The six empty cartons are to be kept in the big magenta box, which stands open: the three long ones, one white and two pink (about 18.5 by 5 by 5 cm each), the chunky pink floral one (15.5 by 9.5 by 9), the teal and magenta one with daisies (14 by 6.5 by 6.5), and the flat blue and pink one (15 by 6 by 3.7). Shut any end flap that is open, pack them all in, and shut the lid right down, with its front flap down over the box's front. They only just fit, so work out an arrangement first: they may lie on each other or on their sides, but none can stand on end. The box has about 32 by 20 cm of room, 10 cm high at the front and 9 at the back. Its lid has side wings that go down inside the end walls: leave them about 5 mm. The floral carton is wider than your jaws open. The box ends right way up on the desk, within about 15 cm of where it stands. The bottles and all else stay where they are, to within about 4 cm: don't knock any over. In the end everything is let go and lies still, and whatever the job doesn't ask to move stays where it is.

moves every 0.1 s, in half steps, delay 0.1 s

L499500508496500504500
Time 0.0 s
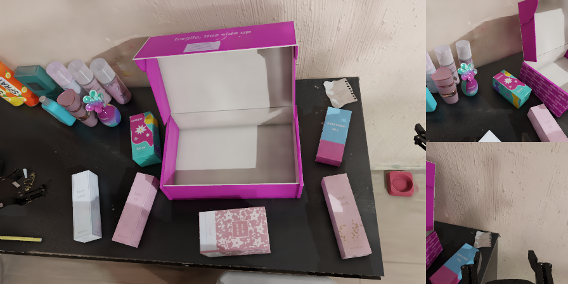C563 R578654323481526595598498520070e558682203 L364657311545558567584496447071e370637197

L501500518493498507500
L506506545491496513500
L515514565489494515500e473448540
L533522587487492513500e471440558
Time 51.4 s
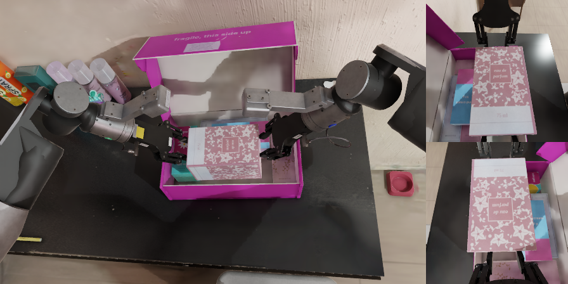C563 R494661321439579502505501600035e590612262 L452662322561579499498500400036e373614251

R492496497 L508494497
R492496497 L508494497
R492496497 L508494497
R492498497 L508496497
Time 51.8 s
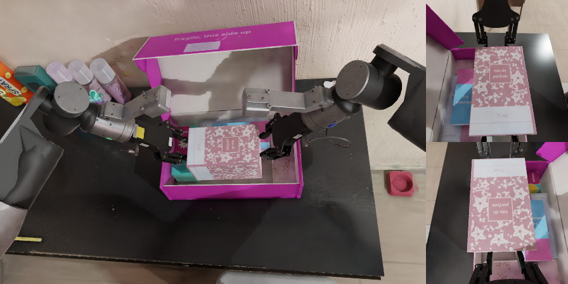C563 R494661321439579502505501600035e590613262 L452661322561579499498500400036e373613251

R492498497 L508496497
R492496497 L508496497
R492496497 L508496497
R492498497 L508496497
R492498497 L508496497
R492496497 L508496497
R492512497 L508512497498504498500
R492528495500500502500 L508528499498506498500
R493546491 L511546493
R493554485 L511552487
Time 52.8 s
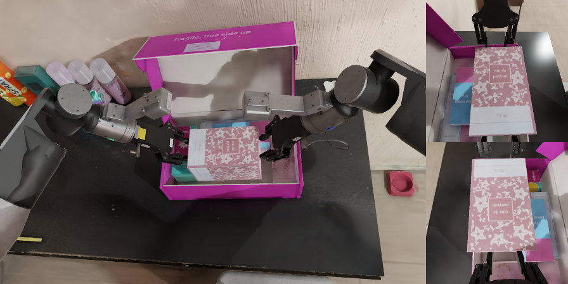C563 R493666321439579503506501600035e590615261 L452666323561579498497500400036e373614251

R493550485 L509548485
R493542487 L509542487
R493534491 L509536491e502494504
R493532493 L509534491e504494506
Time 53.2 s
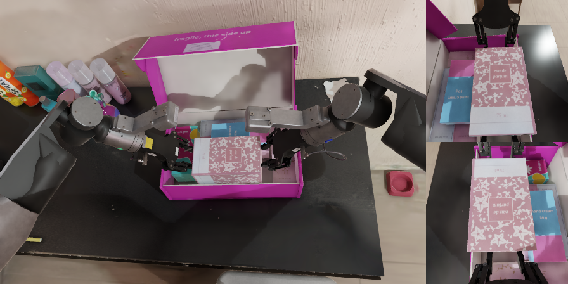C563 R494675319439579503506501600035e591619260 L452676321561579498497500400036e373616251

R492538495 L508536495
R492546497 L508542497
R492550495e492534499 L508548495
R492546495e492536499 L508546495
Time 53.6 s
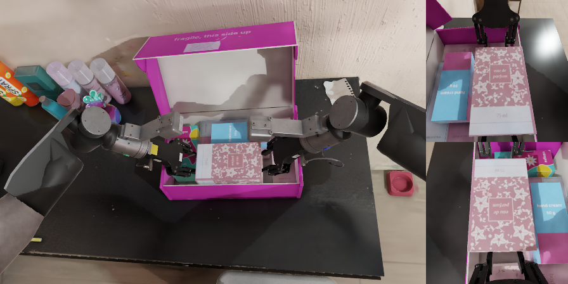C563 R494684319439579503505500600035e590623260 L452684321561579498497500400036e373617251

R492534495 L508536495
R492522497 L508524495
R492508499 L508510497
R492502497 L508502497
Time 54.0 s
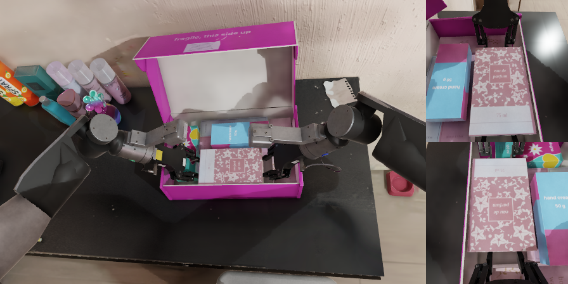C563 R493690319439579502505501600035e590626260 L452690321561579498497500400036e374618252

R498498498 L504498498
R502498498 L498498498
R508496499 L494496498
R514494499 L488494499e498486500
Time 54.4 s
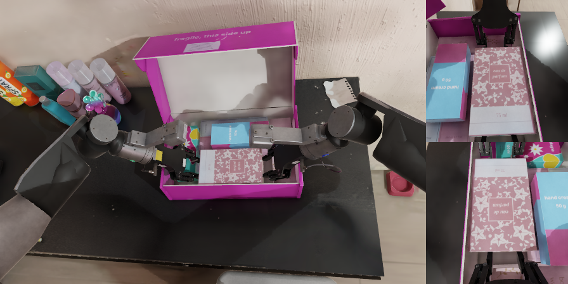C563 R494689318438578502504501600035e590626259 L452689320562579497495500400036e374618252

R512494499 L488496503e500486502
R506496500 L490498505
L496500504
L496500504
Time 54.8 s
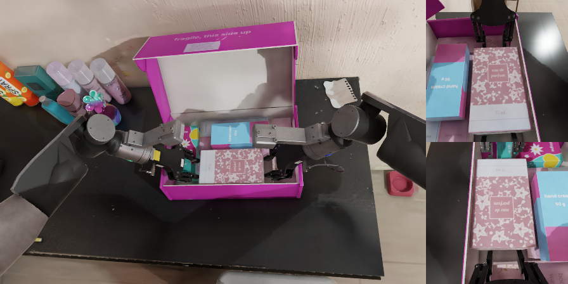C563 R495689318438578502504501600035e591626259 L451689320562579497495500400036e374617252

L496500502
L496500502
hold
hold
hold
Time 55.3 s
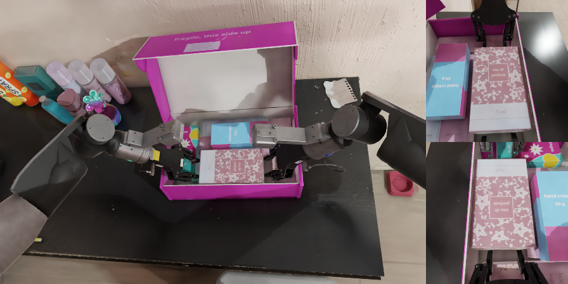C563 R495688318438578502504501600035e591626259 L451689320562579497495500400036e373616252

R506486500 L494486502
R508470501 L492470501
R510456503 L490452501
R512450501 L490444501
R518456505502504500500 L486454505504496500500
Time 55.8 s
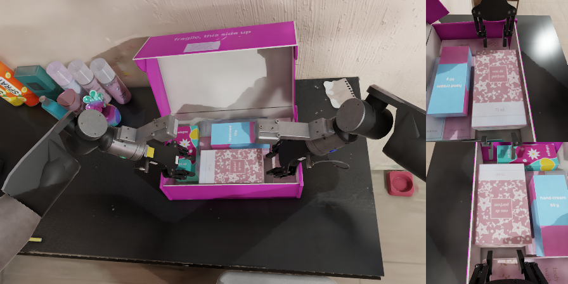C563 R497681318438579502504501600035e593623257 L448681320561579496496499400036e372615250

R523464508504508502500 L481466509506494498500
R539468519505512506500 L465466517512488497500
R554468530507514507500 L450458528516484495500
R564464547511518507489 L434448547520484496487
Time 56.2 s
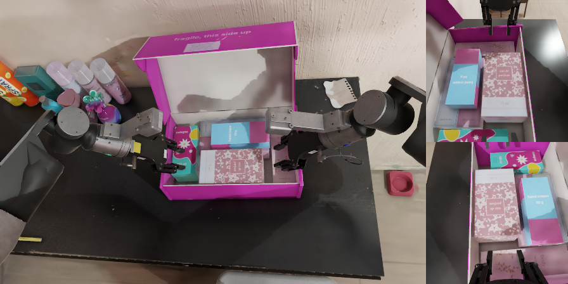C563 R504674321436577509511498599035e597621254 L442674324563578508504507400036e369613245

R568460558513518509489e525506468 L427444562524482496487
R566458572515518509482e516510477 L429446579528482498481
R562464581515520509487 L437452583528484498488
R549468590517520509486 L452458592528486498486
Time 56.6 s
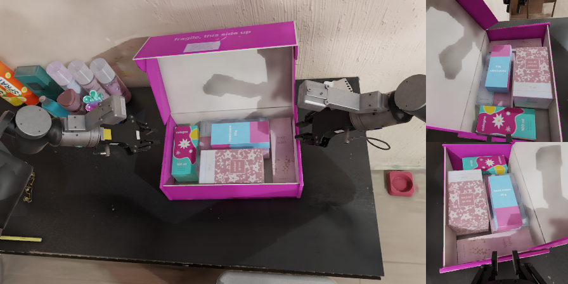C563 R517666335434571524524489596016e601622250 L428663338562573529516525404015e368612241

R540468598519520508492 L464464597528488498492
R524472600519516508488 L484470601530492498490
R514472603521514508493 L492478604530492498500
R500478596519514508500 L506490595526496498500
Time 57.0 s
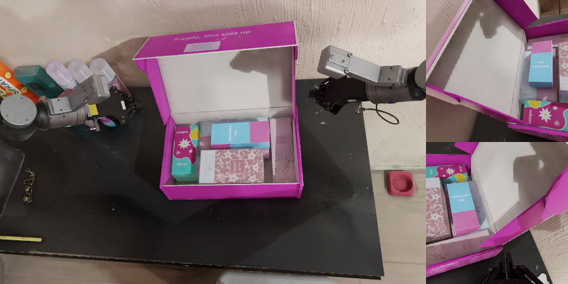C563 R523659355434562542536477590000e598623253 L423657359560563549524544414000e370612246

R491484586516512505500e459522537 L515496585522498498500
R485494561508504503500e461518535 L521502560512498499500
R481498541 L521506538
R490500521 L513504519
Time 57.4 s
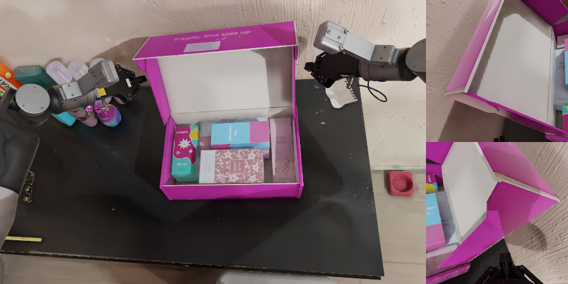C563 R521657368434557549541472587000e592625258 L425656372560557556526553419000e374614254

R495498508 L505502506
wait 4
L504502498
hold
hold
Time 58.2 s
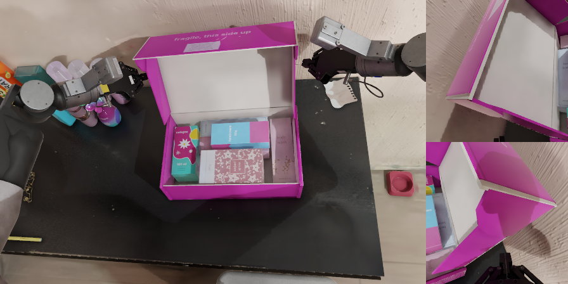C563 R520657369434557549541472587000e590625260 L426657373560557556525553419000e376614255

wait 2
R490498501 L512498501
R480496502 L526496502
R476496502 L528496502
R478496500 L524494502
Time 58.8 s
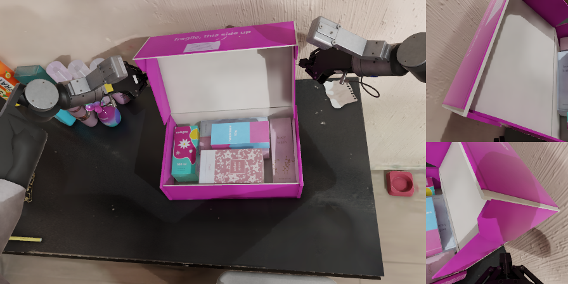C563 R518657369434557549541472587000e589625261 L430656373560557556525553419000e376614256

R482498501 L518496501
R486498501 L516498499
R492498499 L508498501
R492498497 L506498498
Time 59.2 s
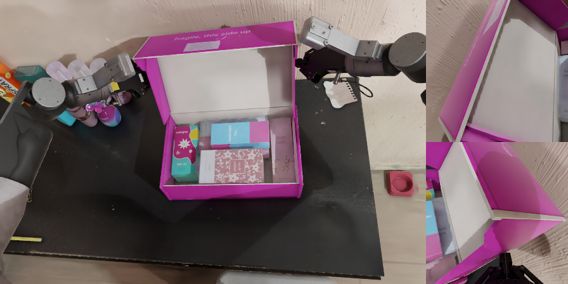C563 R516657370435557550541472587000e588625261 L432656373559558556526553419000e376614256

R493494487 L505494486500502498500
R492490475502498498500 L504490476502504498500
R492488455504494496500 L505488458502506496500
R491488443506492496500 L504488444502508494500
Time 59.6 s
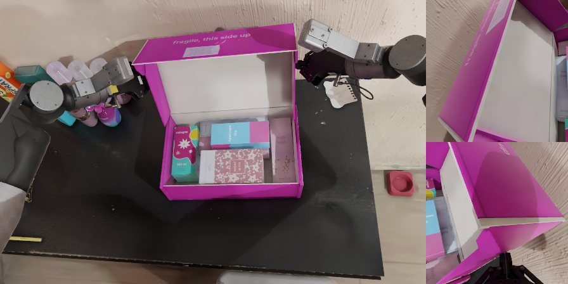C563 R516655366436558550540470587000e592625258 L432655369561557556525553419000e374614252

R490494431508490495500 L503494432502510494500
R490500423508490495500 L504500424504510494500
R490510419508490495500e538520449 L504510422504508494500
R490518419508490495500e534522449 L504520422503510492500
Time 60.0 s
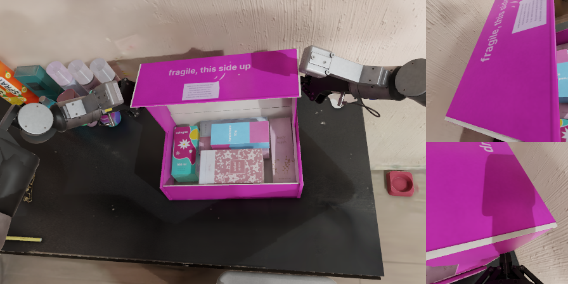C563 R515655352436558550534462586000e599626250 L432655356565553554522555420000e368614242

R490530423506492495500 L504532426503510492500
R490538427506490495500 L504540430502510494500
R489548433506490495500 L503550434502510494500
R489556437506490495500 L503558440502508494500
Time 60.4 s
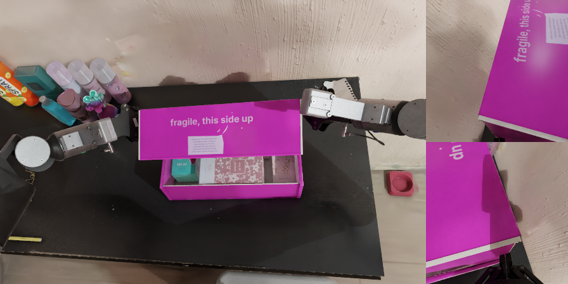C563 R515662340436557551528456585000e605629241 L431661343571548552520557420000e365613233

R491564443506490495500 L502566448500508494500
R490568449506490495500 L504570452500510494500
R491564461504490494500 L503566466500508496500
R490560469504492496500 L504562474500508496500
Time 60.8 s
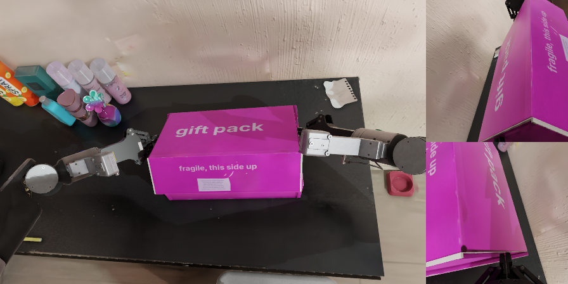C563 R514674331436558550520450584000e607631235 L431674334575544549517558420000e365614230

R492542479504494498500e499520488 L505544486500506496500
R493532483 L505534490
R493514491 L502516496
R494504496 L502506498
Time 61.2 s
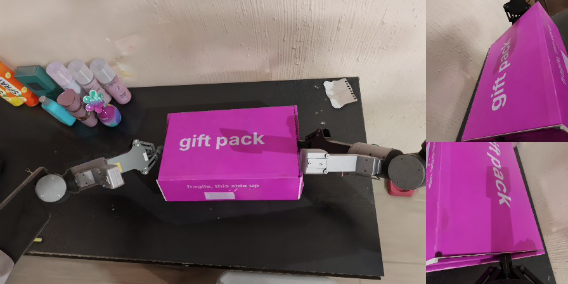C563 R514680329435557550518448583000e607633233 L431680333577543547516558420000e365616232

R498500494 L498500498
R500500494 L496500498
R504500494 L492498499
R510498497 L486498501
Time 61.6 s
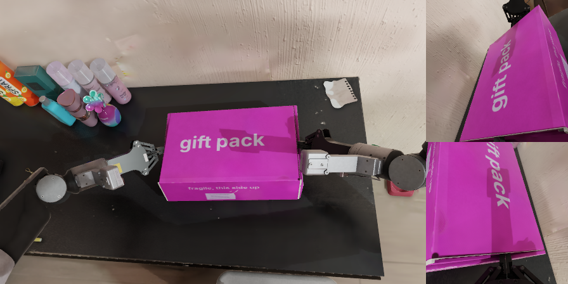C563 R514680329435557550518448583000e607633233 L431680332578543546516558420000e365616232

R508498499 L488498501
R504498500 L492498503
L494498502
L496498502
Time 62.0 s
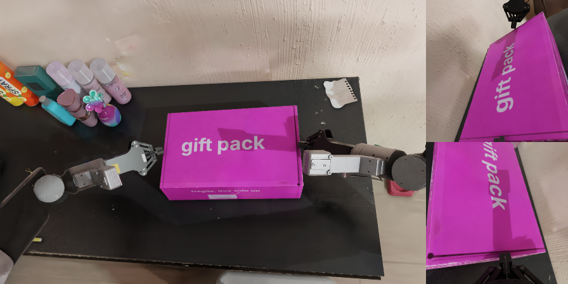C563 R515680329435557549518448584000e608632232 L430680332578543546516558420000e365616232

L496500502
L496500502
L496500502
hold
R510490499500500498514 L490490501500500500514
R518482497500500498507 L482480501500500500507
R530462500502500500513 L468462503502500500514
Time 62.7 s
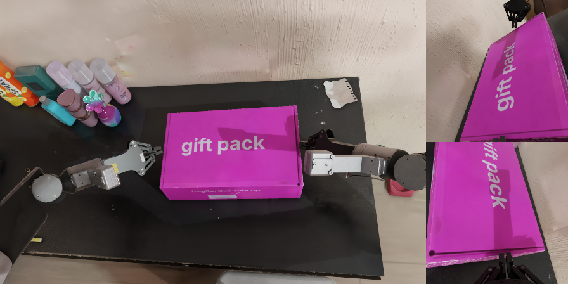C563 R517679328435558549517448584008e609631231 L428679332578543546516558420008e365615231

R540448501502500500508 L459450505502500500508
R544442502502500500517 L455446506502498500517
R544444502502500500512 L456446504502500500512
R534458503502500500512 L466458503502500500511
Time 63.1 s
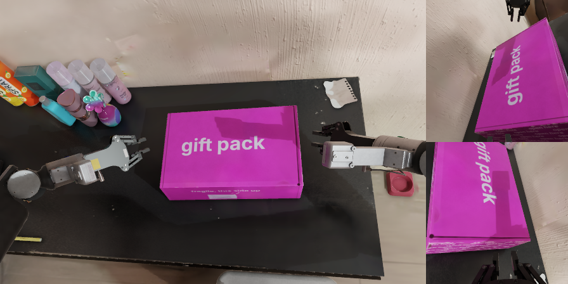C563 R525669328434558549517449584023e611627228 L420669332578543546516558420025e364613228

R524468504502500500506 L475470506502498500506
R510484501 L490488501
R506492502 L496496502
hold
